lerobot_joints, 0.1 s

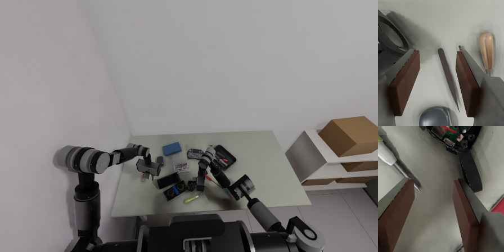R joints 155 -106 -122 -81 35 139 -23, 382 -76 74, 1 0 -100, 98 -18 1, 28. L joints -57 99 79 -105 4 -44 -1, 448 264 103, -3 9 -100, 28 96 7, 28. Camera -40 27 1152, 67 -4 -74, -5 -100 0
{"right_j1.pos": 155.1, "right_j2.pos": -106.4, "right_j3.pos": -121.8, "right_j4.pos": -80.5, "right_j5.pos": 35.0, "right_j6.pos": 138.9, "right_j7.pos": -23.4, "right_grip.pos": 38, "left_j1.pos": -57.0, "left_j2.pos": 99.1, "left_j3.pos": 79.2, "left_j4.pos": -104.9, "left_j5.pos": 4.2, "left_j6.pos": -43.9, "left_j7.pos": -0.6, "left_grip.pos": 37}

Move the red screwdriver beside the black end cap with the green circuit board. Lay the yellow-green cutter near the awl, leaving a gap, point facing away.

{"right_j1.pos": 155.0, "right_j2.pos": -102.5, "right_j3.pos": -117.5, "right_j4.pos": -79.0, "right_j5.pos": 30.6, "right_j6.pos": 138.6, "right_j7.pos": -15.7, "right_grip.pos": 36, "left_j1.pos": -58.3, "left_j2.pos": 102.1, "left_j3.pos": 72.1, "left_j4.pos": -104.8, "left_j5.pos": 4.6, "left_j6.pos": -43.9, "left_j7.pos": 1.7, "left_grip.pos": 36}
